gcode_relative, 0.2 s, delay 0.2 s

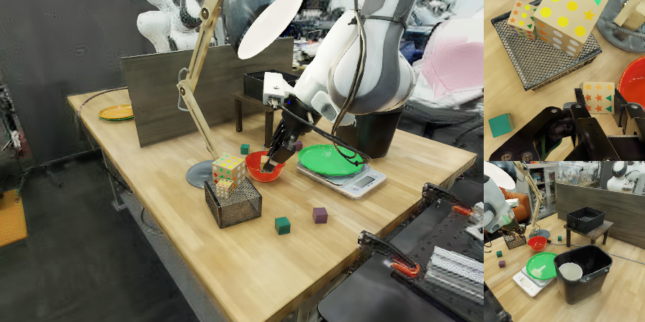R 451 166 103, 36 31 -88, 73 -68 6, 30. Camera 29 567 434, 69 -53 -49, -61 -79 -2

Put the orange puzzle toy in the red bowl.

G91 G1 X18.1 Y-12.1 Z-0.5 A-0.2 B0.6 C2.4 S0.0
